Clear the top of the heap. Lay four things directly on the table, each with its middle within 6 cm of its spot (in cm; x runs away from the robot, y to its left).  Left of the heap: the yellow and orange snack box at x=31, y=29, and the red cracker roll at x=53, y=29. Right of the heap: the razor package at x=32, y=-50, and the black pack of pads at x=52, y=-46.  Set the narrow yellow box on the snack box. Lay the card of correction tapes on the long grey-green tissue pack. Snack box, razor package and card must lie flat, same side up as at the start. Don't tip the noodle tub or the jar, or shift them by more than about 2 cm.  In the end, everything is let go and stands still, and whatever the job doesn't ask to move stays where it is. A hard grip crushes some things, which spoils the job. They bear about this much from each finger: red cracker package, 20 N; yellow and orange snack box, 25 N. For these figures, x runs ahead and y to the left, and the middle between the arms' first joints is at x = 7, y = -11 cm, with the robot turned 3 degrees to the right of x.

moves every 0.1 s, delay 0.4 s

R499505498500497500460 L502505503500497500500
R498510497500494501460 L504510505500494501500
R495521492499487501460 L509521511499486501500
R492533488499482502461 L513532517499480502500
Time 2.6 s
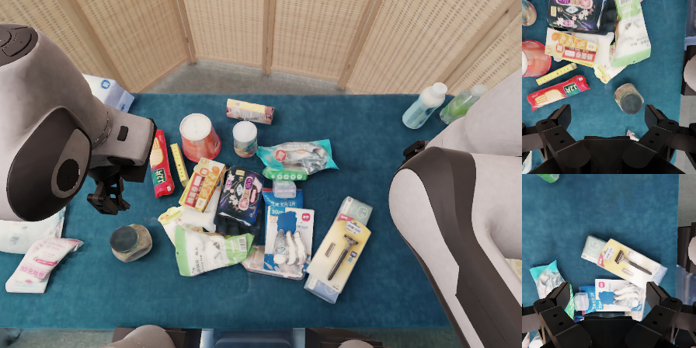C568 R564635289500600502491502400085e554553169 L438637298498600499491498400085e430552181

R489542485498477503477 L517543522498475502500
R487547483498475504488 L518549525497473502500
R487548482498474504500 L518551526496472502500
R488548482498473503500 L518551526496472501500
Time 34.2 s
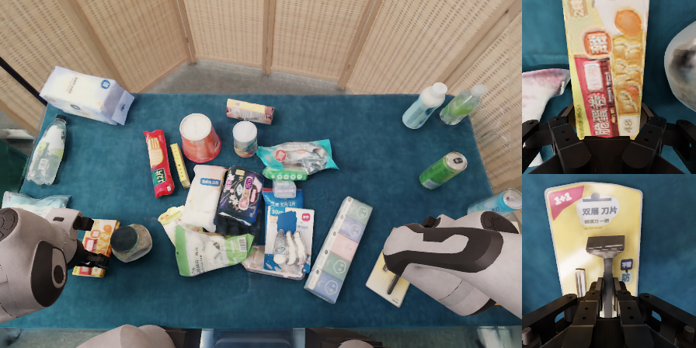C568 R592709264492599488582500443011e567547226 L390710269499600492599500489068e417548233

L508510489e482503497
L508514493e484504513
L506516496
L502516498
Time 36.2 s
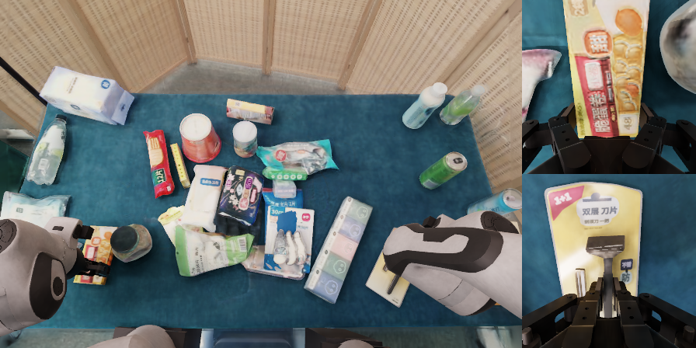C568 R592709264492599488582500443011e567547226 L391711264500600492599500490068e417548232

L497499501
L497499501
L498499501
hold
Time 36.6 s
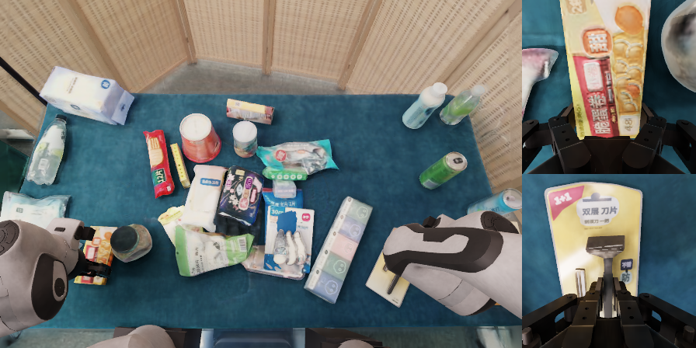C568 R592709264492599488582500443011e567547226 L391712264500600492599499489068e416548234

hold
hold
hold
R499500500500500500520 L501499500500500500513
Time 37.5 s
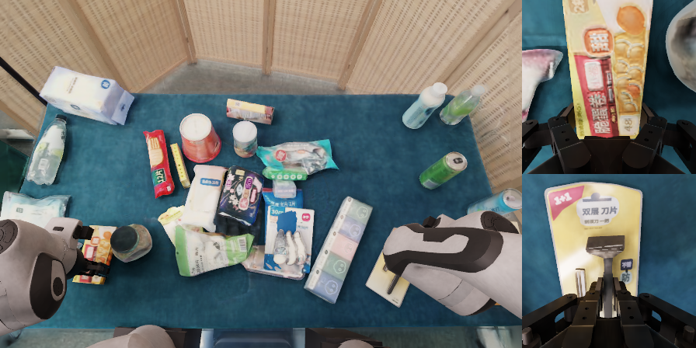C568 R592709264492599488582500443016e567547226 L390712264499600492599500490075e415548234

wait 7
R500490499 L500489500
R500481499 L499480501498500500500
R500481501 L500479501501500500500
R493461505503497501500 L502459503503499501500e495495390
R489444506505493502500 L505442504504499500500e489511340
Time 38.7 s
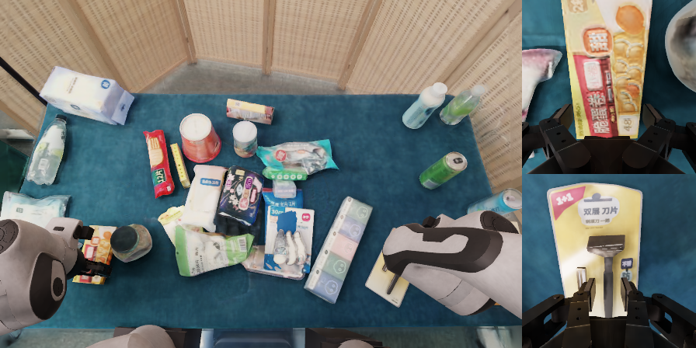C568 R592709264493599488583499444030e567547225 L390712264499600492599500490081e416548234

R479443509505491502500 L513435508505496499500e487523327
R470447513508491502500 L521430515507494497500e489534327
R464456514508491501500 L528430522509494496500e492543344
R470473507505493500500 L529445521510496495500
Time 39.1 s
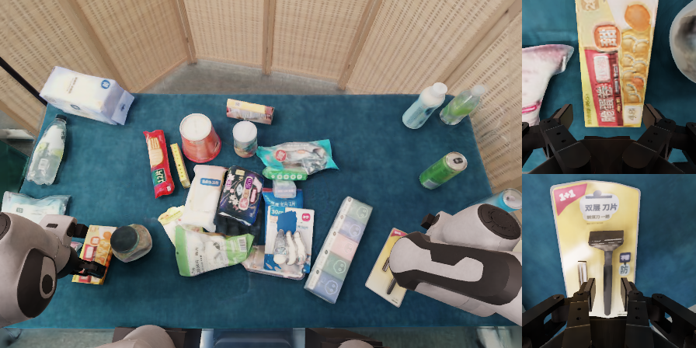C568 R591704263494598484584496446030e569546216 L387707263497599488599501489081e418547223

R467486505503493499500 L532460525509496495500
R463494506502493499500 L536473528506496496500
R456498509502492499500 L541479533503495496500
R463499507502494500500 L537487528500497496500
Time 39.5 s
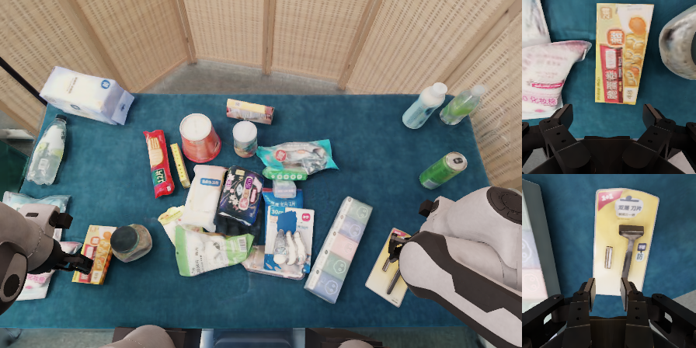C568 R583690268493599487588500453030e571547193 L387689265495599487600504496081e417550190

R461499509502495501500 L537492531499497496500
R460500511503495501500 L536496534499497496500
R456500513503494501500 L537500538499496496500
R463501511503495500500 L531503532498497497500
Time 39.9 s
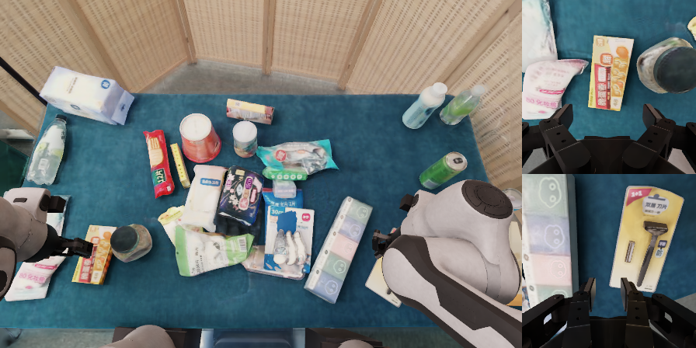C568 R573687270495599488591500459030e572547189 L393679272496600495600504502081e415558174

R463503511502495500500 L530507535498497498500
R463504512502495500500e499496525 L531509538498497498500
R460505515501494500500e495495531 L534509542499496498500
R468506514501495499500 L529509536498497498500
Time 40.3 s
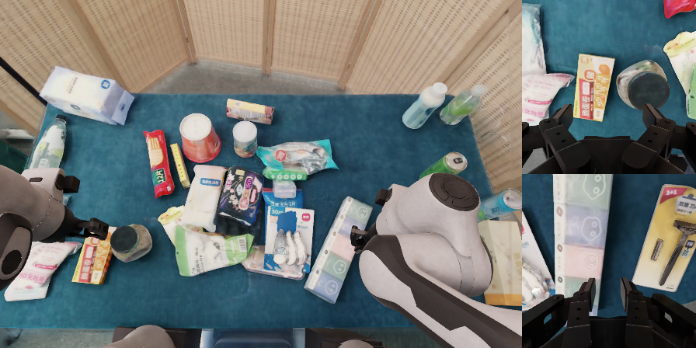C568 R561687273494599488594501465030e573547191 L402675281498600497600502506081e411556179

R468506516501495499500 L529509537498497499500
R468507518501495498500 L530509539499496499500
R463507520501495498500 L533509542499495498500
R469507518501495497500 L529509536499496499500
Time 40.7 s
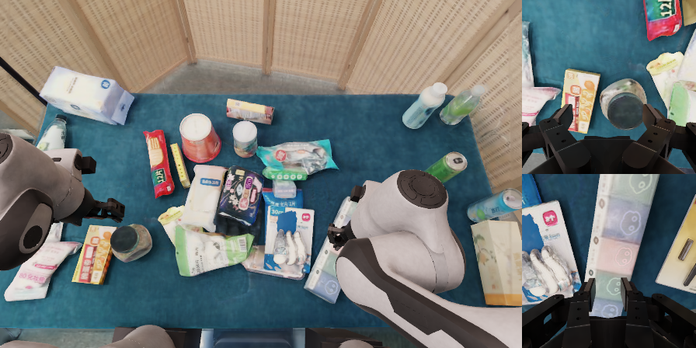C568 R548686275493599490596503471030e574547194 L409675291498600498599502510081e410552190

R468509519501495497500 L529510537499497499500
R467510519501494497500 L530510539499496499500
R464511520501494498500 L532510543500495499500
R471511518501495498500 L527510536500496500500
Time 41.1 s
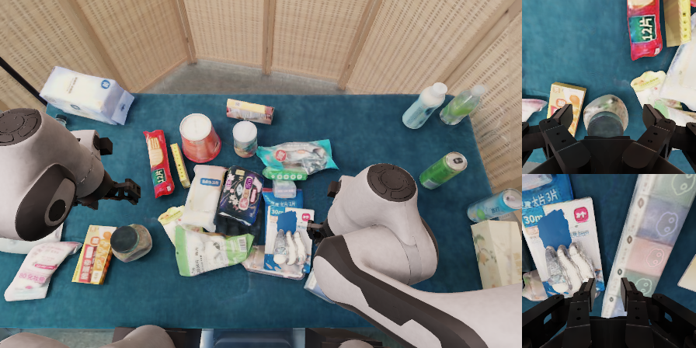C568 R537686278493599491597505476030e572546201 L416674301499600498599501514081e412548202

R478518517501495498500 L528511538500496500500
R486524515501494498500 L529511539500496500500
R489529514501493498500 L532510543500495500500
R494527512501494498500 L527510537500496500500
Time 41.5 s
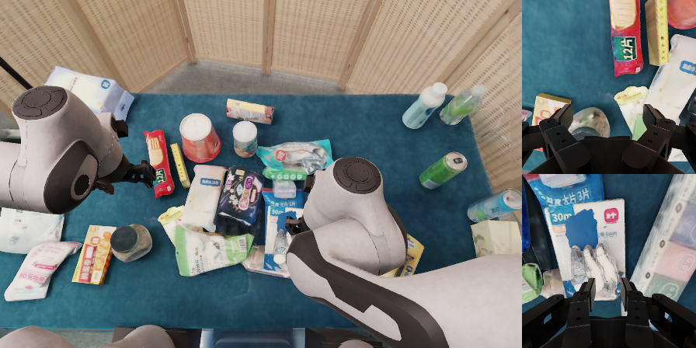C568 R526686281494599491598504481030e566545208 L424674310500600498598500518081e416546213

R498524511501495498500 L527517538500495501500
R501520511501496498500 L527524538501495501500
R502517510502496499500 L526528538501494501500
R503514510502497499500 L522527532501495501500
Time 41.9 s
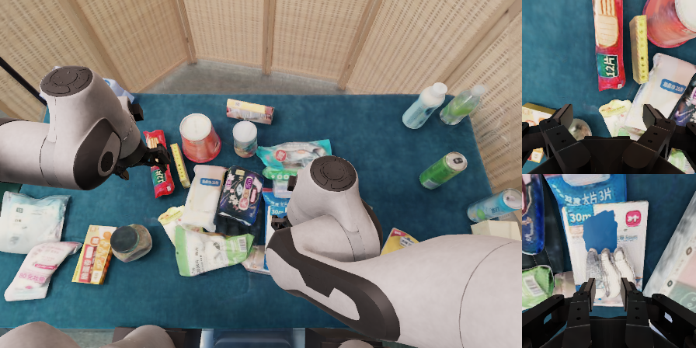C568 R520691283494599491599504485030e559545215 L431674320500600498598500522081e422545223

R503510509502497499500 L516530525501496501500
R503508508 L511530519501497501500
R503506508 L508529515
R502506508 L506526512501499500500
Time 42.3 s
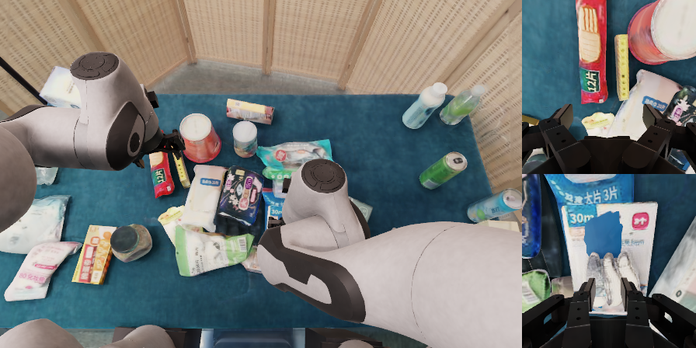C568 R519695283495599490599504488030e554546220 L438677329501600499596500527081e431546233

R502506508 L506522511
R503505507 L505519511502500499500
R503505505 L504518510
R502503503 L503518508
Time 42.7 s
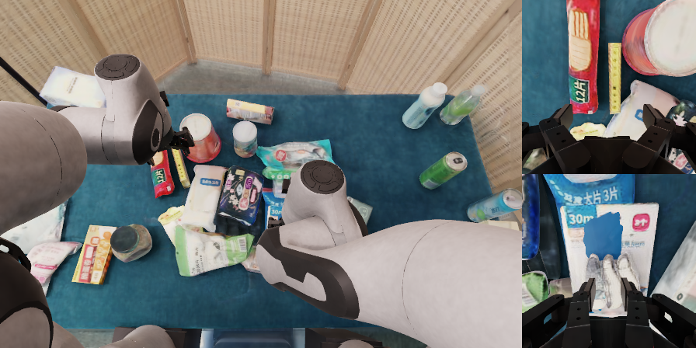C568 R519696284496599491599503489030e552546221 L441684333499600498595501532081e438549241

L501518507502500499500
L501517507
R499498499 L500514507
R499498499 L500512507
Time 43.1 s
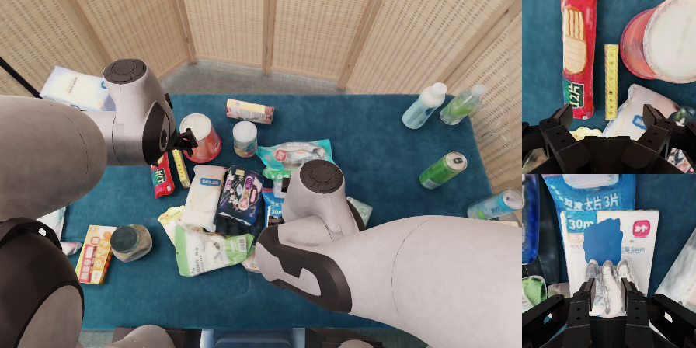C568 R520698285496600492599503490030e550546223 L442687334499600498594501533081e442550244

R499498498 L500510507
R500498498 L501508507
R500498498 L501508506
R500498498 L501508506
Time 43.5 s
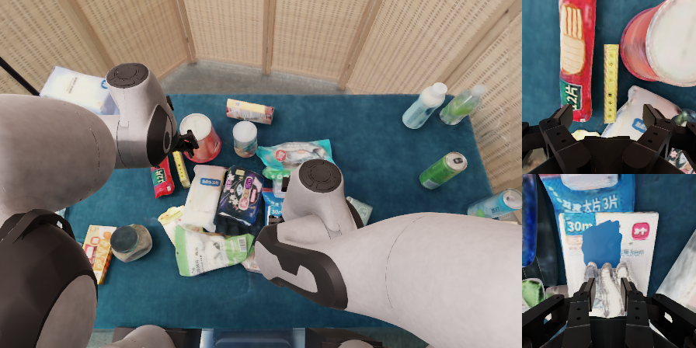C568 R520698286497600492600502490030e550547224 L442690334500600498594501534081e443551246

R500498498 L500508505
R500498498 L500506504
R500498498 L500504502
R500498498
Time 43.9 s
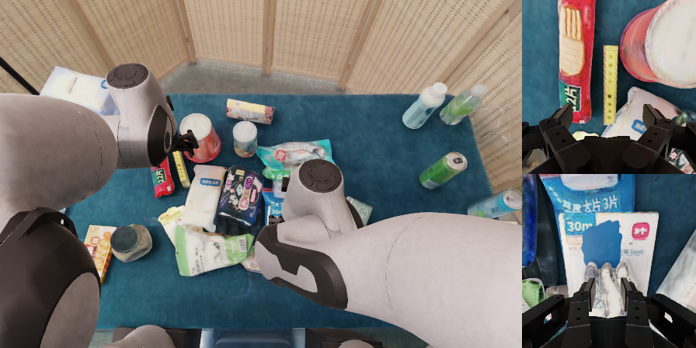C568 R520698286497600492600502490030e550547224 L442690334500600499594500534081e444551247

R500498498 L501498500
R500498498 L501497500
R500498498 L501497499
R500498498 L501498498
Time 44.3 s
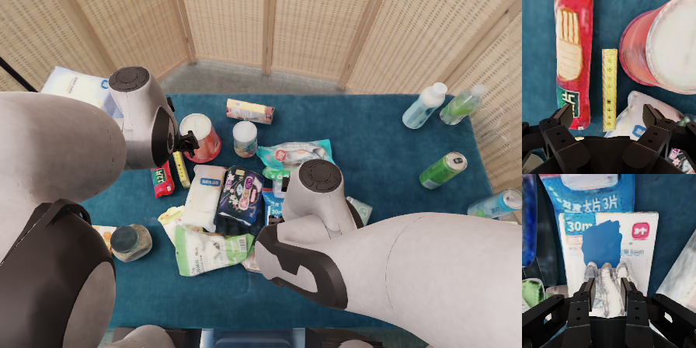C568 R520698286497600492600502490030e550547224 L442692336500600500594500533081e445553248

R500498498 L501498498
R500499498 L501498498
L501498498
L501498498
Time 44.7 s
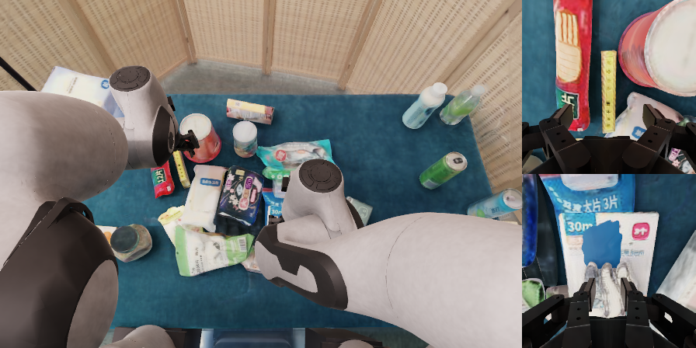C568 R520698286497600492600502490030e550547224 L442692336500600500594500533081e445553249

L501498498
L501498498
L501498498
L501498498
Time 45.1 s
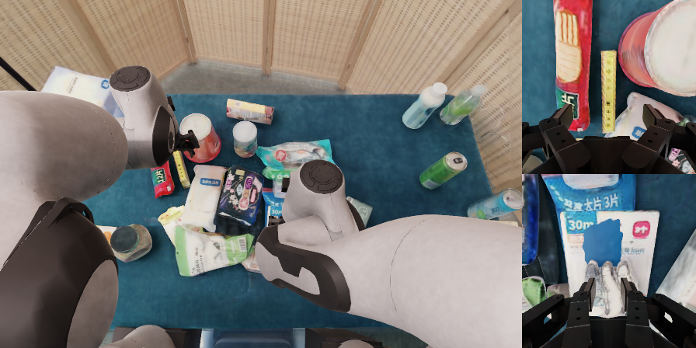C568 R520698285496600492599503490030e550546223 L442692336500600500594500533081e445553249

L501498498
L501499497
L501500497
L500500497
L500500497
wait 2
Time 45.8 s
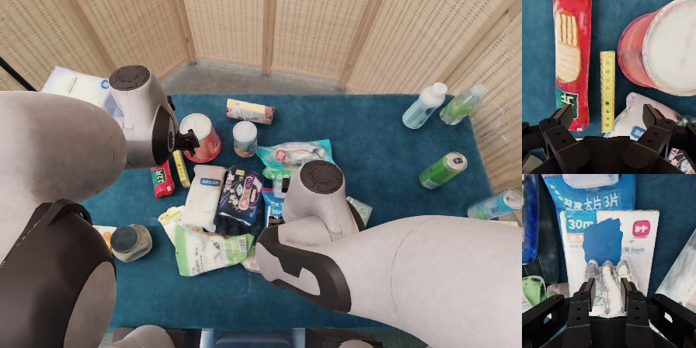C568 R520698285496600492599503490030e550546223 L442692336500600500594500533081e445553248

hold
hold
hold
R500503501500500500540 L499503501500500501460
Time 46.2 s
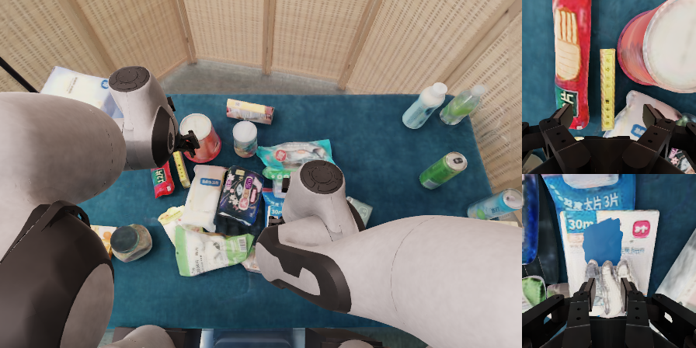C568 R520698285496600492599503490030e550546223 L443692335500600500594500533081e445552248

R501506501500500500540 L500506501500500501460
R501508501500500500540 L500509501500500501460
R501511501500499499540 L499512501500500501476
R501514501500498499527 L499515502500500501492
R501517501500498498515 L499517503
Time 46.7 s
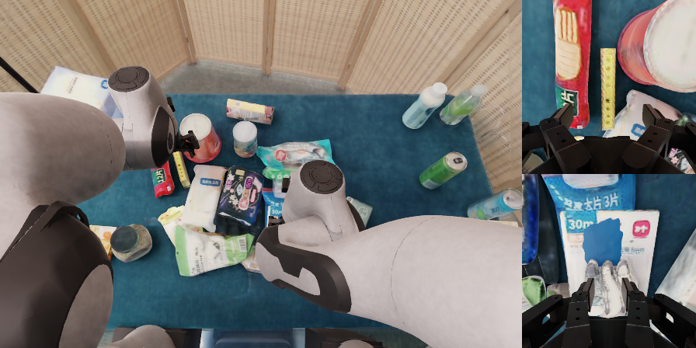C568 R520698285496600492599503490039e550546223 L443692335500600500594500533072e445552248

R501519502500498498500 L499519505
R500520502500498497500 L499520506
R500520503501497497500 L498521508
R499519504501497497500 L497522508
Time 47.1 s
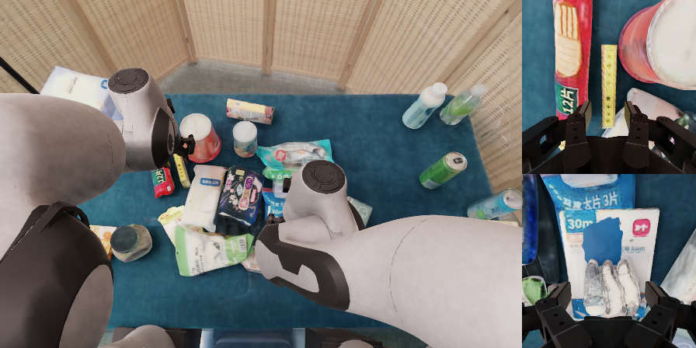C568 R520698285495599491599504489084e550546223 L443693334501600499594499534040e445552248

R499519505501497498500 L496522508
R498519505501497498500 L495522509
R499519506501497498500 L495522509
R499519506501497497500 L495521509
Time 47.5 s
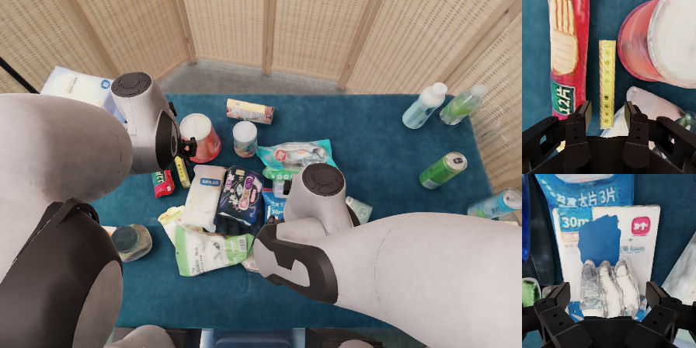C568 R520701284496599491599503489085e547547225 L444695333501600499594499534040e446553249

R499519507500498497500 L496521510
R499519507500498497500 L496521510
R499517508501498498500 L496519510
R500514508501498498500 L496516511
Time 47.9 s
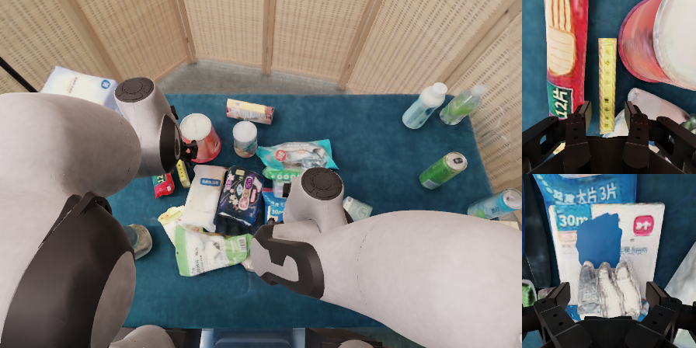C568 R520704284495599491599504490085e544548227 L444698333501600499594499534040e448555251

R501512508501498498500 L496514511
R501510508501498498500 L497512511
R500509508 L497511511
R500509507 L497511511
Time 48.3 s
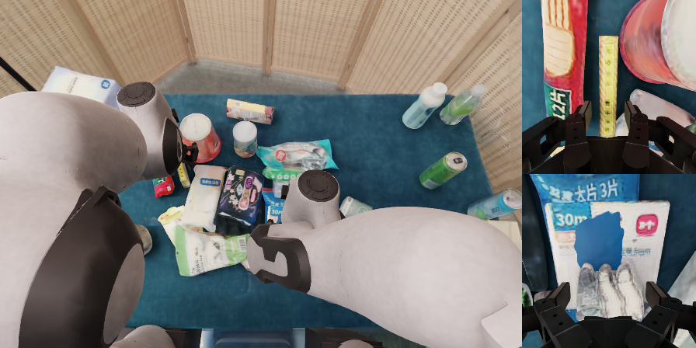C568 R520706284496599491599503490085e541549229 L443701333501600499594499534040e449556253

R500508506 L497511510
R501507504 L498509507
R501504503 L499505504
R500501501 L500501502
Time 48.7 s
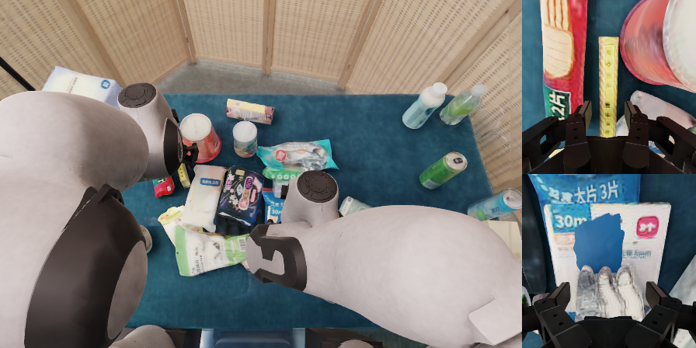C568 R520707284497600491600503491085e540550230 L443702333501600499594499534040e449556254

L501498500
R499497499 L500497499
R499497499 L500497498
R499497499 L500497498
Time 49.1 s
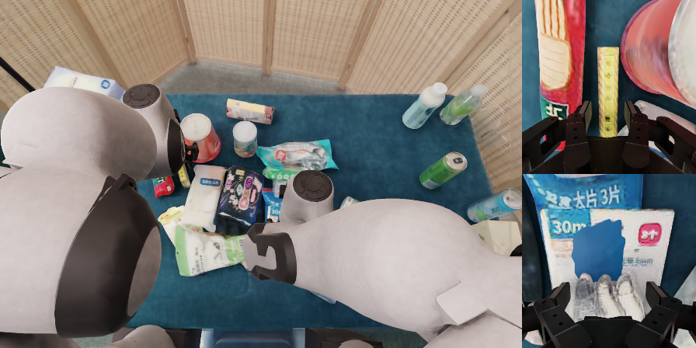C568 R520709286499600491600501492085e537551232 L442705336499600499594501533040e451558257

R499497499 L500497498
R499497499 L500497498
R499497499 L500497498
R499497499 L500497498
R499497499 L500497498
R499497499 L500497498
R499497499 L500497498
R499497498 L500498497
R500498498 L500499497
R501499497 L500499497
R501500497
R502500496
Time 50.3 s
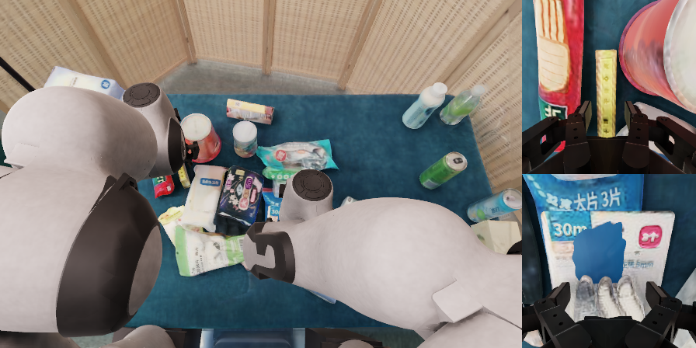C568 R520709286499600492600501492085e537551233 L443704336499600500594501533040e451558257

R501500497
R501500498
hold
hold
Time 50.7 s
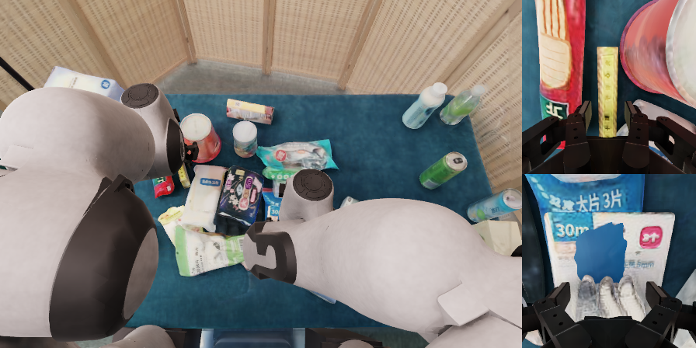C568 R520709286498600492600501492085e538551232 L443704335500600500594500533040e450558257

hold
hold
R500500500499500500460 L500501500500500500460
R500500500499500500460 L500501500500500500460
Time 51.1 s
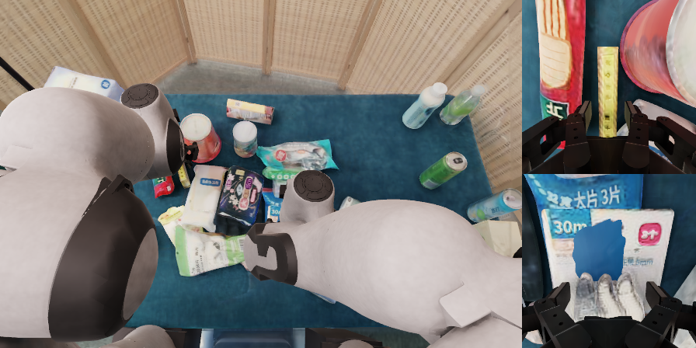C568 R520709285498600492600501492085e538551232 L443704335500600500594500533040e450558257

R500500500500500500460 L500501500500500500461
R500500501500500500460 L500501500500500500477
R500500501500500500460 L500501500500500500487
R500500501500500500460 L500501500500500500487
L500501500500500500487
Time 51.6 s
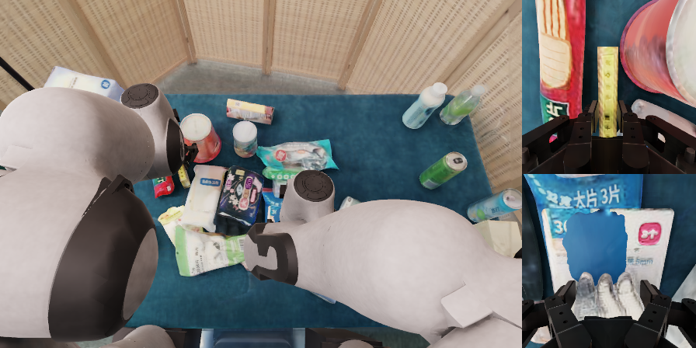C568 R520709285498600491600501492071e538551232 L443704335500600500594500533019e450558257

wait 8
R499496501 L500495500
R499491501 L500488500
R499481501 L500474500
R500473501 L500461500
R499464500 L501446499
R497458497 L502436498
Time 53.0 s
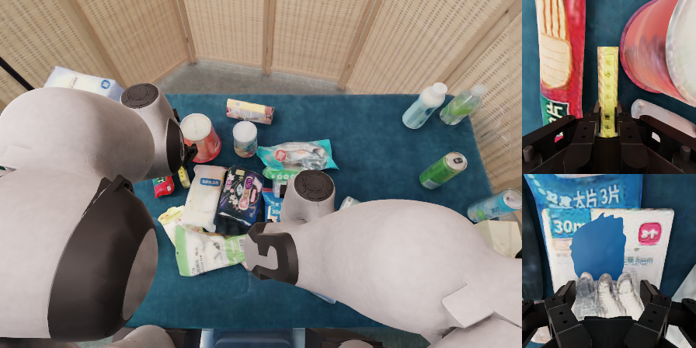C568 R520709285498600491600501492071e539551232 L443704335500600500594500533014e450558256

R495463495 L502442496
R495470493 L502452495
R497483492 L500470494
R500493492 L499485494
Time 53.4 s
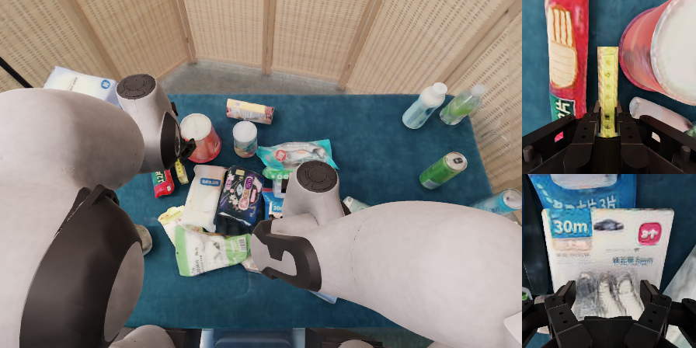C568 R521702287499600491600501493071e545548228 L442696337499600500595501532014e448555252

R502500493 L498494495
R503503494 L497497496499498503490
R503503495 L497497497499498503490
R502502496 L497496498499498503490
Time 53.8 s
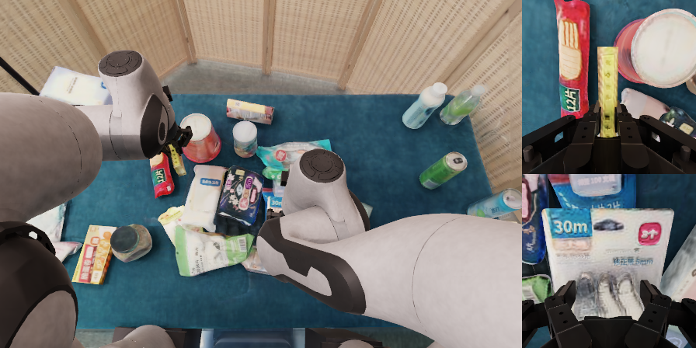C568 R519693287496600491600503493071e554546221 L443683337502600501595498532014e441550243

R501502497 L498496499
R499501498 L498496500
R498500499 L499496501
R497499500 L500496501
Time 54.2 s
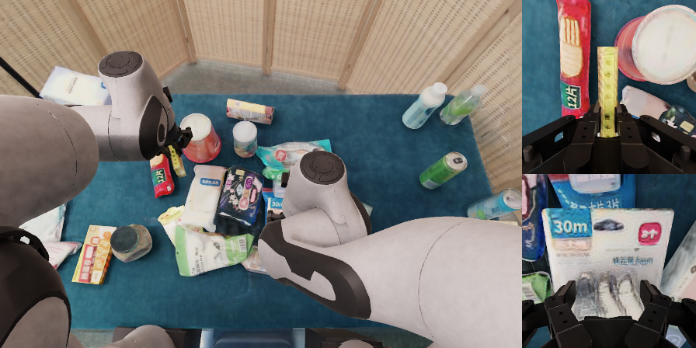C568 R520693286497600491600502492071e554546220 L443683336501600500595499532014e440549242

R497499500 L500497501
R498499500 L501498501
hold
hold
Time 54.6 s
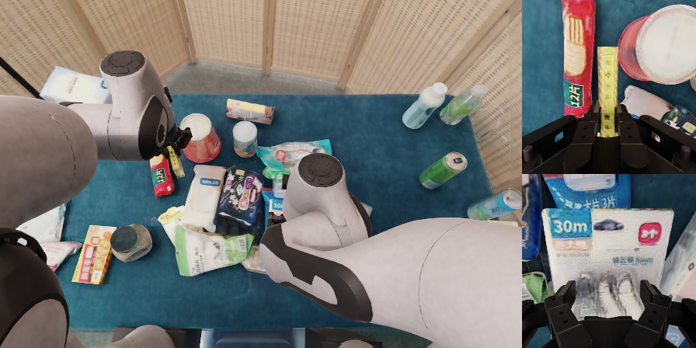C568 R520693285499600491600501491071e555546220 L442683335499600500594501533014e440549242

hold
hold
hold
R505494500500502500490 L499493500500501500490
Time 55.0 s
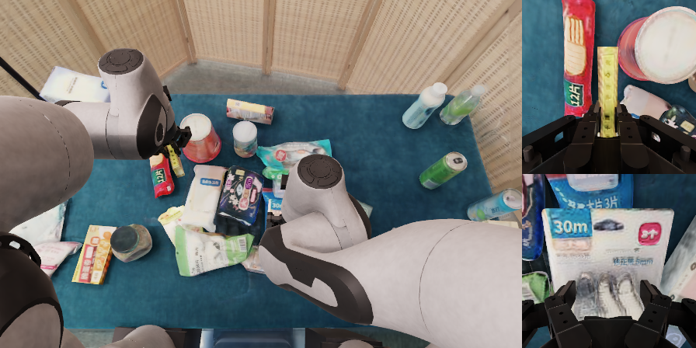C568 R520693285498600491600501491071e555545219 L443682335500600500594501533014e439549241

R509487499500505499490 L498484499500502500490
R523487495500509499490 L491476490500504499490
R536489491499512500490 L485470481501506499490
R544492489499512501490 L482470475501506498490
R550494488498513501490 L478478465501505497490
R551495487498513500490 L475488458501505496490
R551495487499514500490 L472496453501505496490
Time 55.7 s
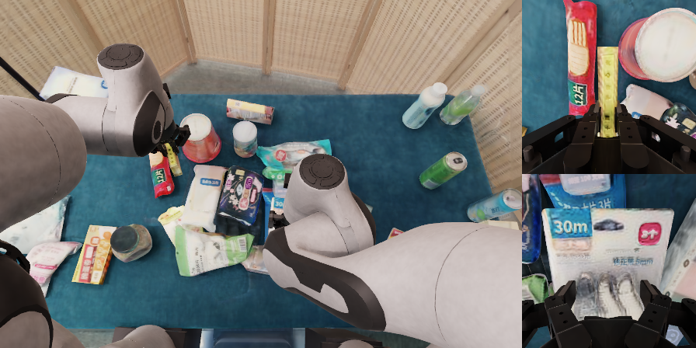C568 R522691285499600493599500487071e558545217 L441679335497600499595503530014e437548239

R536496491499510500490 L481499463501504496490
R533500491499510500490 L482500464501505496490
R532504491499511499490 L481499464501506497490
R537508491499512499490 L475499461501507498490
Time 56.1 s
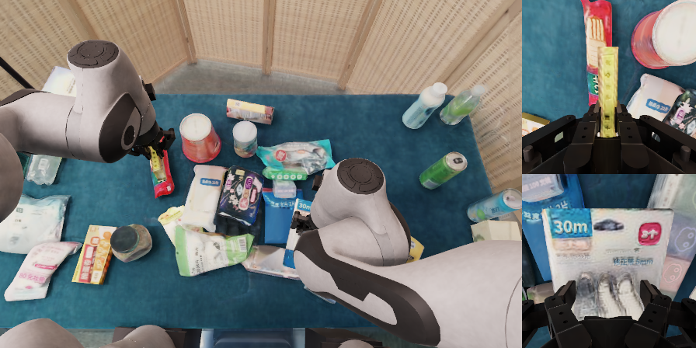C568 R536690283498600492597500474071e565545211 L434672328497600499597504525014e427546229

R530507494499510499490 L481499469501506497490
R522511497500508499490 L480498467502506496490
R514515500500507499490 L479498465502507496490
R511521501500507499490 L475498460501508497490
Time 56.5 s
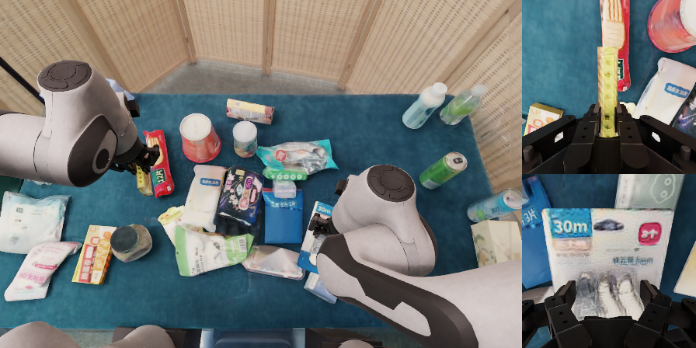C568 R545691280497600492593500464071e569545207 L427672318497600499597503522014e420545220

R511519501499506498490 L482498468502507496490
R510520501498504497490 L482498467502507496490
R509519503497503497490 L481498465502507496490
R507519504497502497490 L477498461502508497490
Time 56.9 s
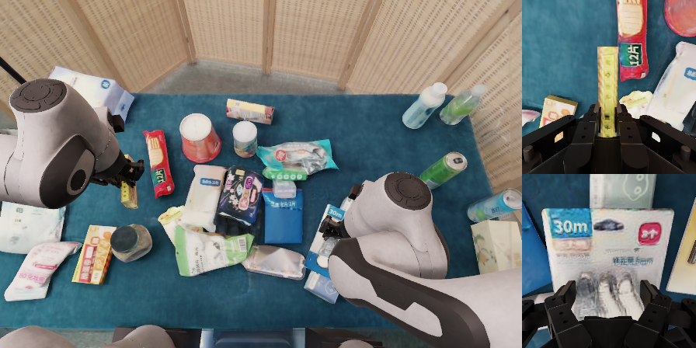C568 R550693278495600493590502457071e570545206 L419672310497600498598504518014e414546211

R506517504497502498490 L483498469502506497490
R507514504498501498490 L483498468503506497490
R508511505498500498490 L482498466503507497490
R508509506 L477499462502508497490
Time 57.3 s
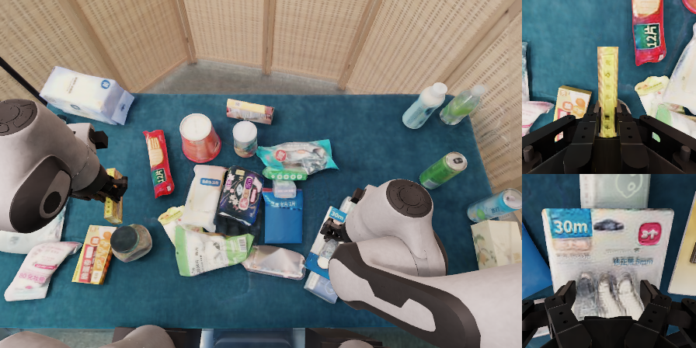C568 R551696278495600494589502454071e568545209 L412672300497600498599503514014e411549200

R508508505 L484499470503507496490
R507508505 L484504470503507496490
R507508505498499498490 L484509469503508497490
R507507504498499497490 L481513465503509498490
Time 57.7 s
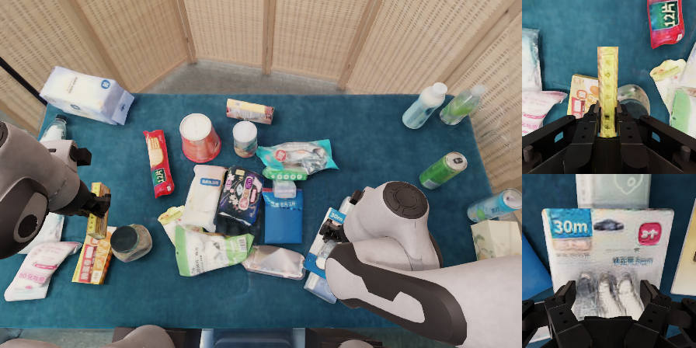C568 R551698277495600494588501453071e567545212 L405672291497600497599504509014e409552189

R505506503498500497490 L482524468502509497490
R503504501 L485532472503510497490
L490535479503509497490
R498499499 L495537487503509498490
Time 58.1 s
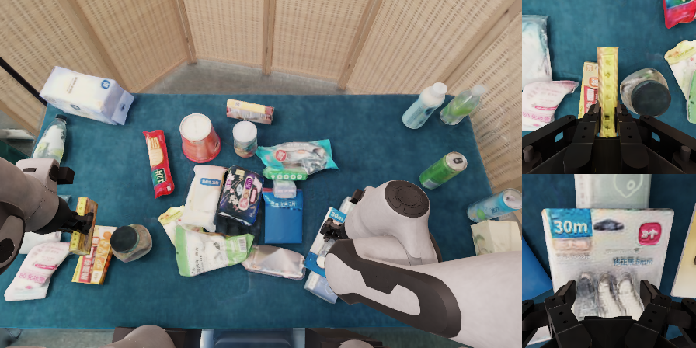C568 R552699278495600494588502453071e566545214 L397674283497600498600503504014e410556179

R497498498 L497536492501507499490
R498498498 L497534495500506500490
R498498498 L496527496499505500490
R499498498 L496524498499505500490
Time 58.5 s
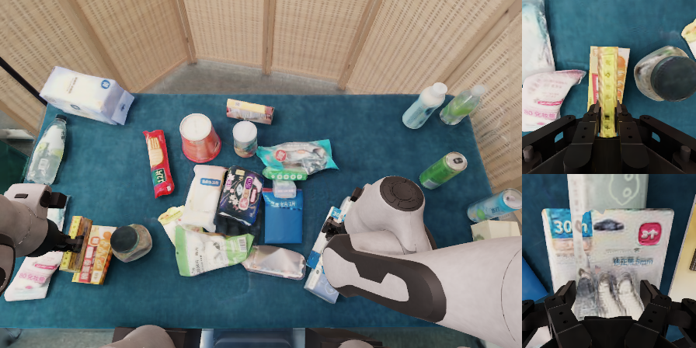C568 R553700279498600492589498454071e563545218 L392681274499600499600501497014e411558176

R499498498 L496521499499504500490
R499498498 L496519501500503501490
R499498498 L496517501e495490533
R499498498 L495514500e495493527
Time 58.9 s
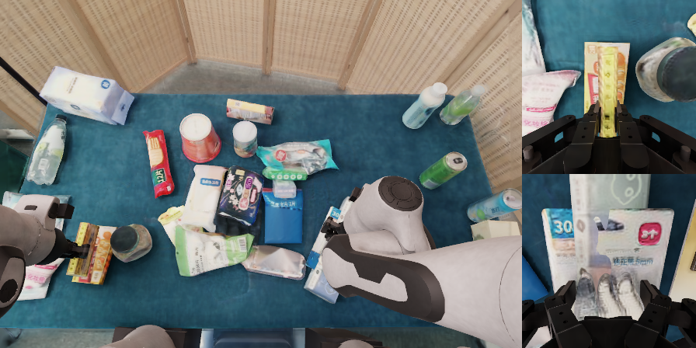C568 R553700279498600492589498454071e563545218 L392689273500600500600500494014e411554182

R499498498 L496513500
R499498498 L495512502
R499498498 L495512503
R499498498 L494511502
